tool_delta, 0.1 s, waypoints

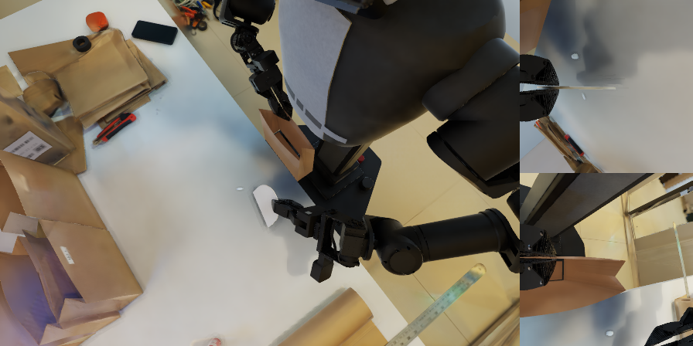R 86 797 445, 51 66 -55, -81 15 -57, 1. L 43 795 179, -61 63 48, -78 -56 -28, 3. Camera 875, 0 95 31, 100 0 0

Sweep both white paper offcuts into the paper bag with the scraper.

R499499529503500504499 L497513510505498498497
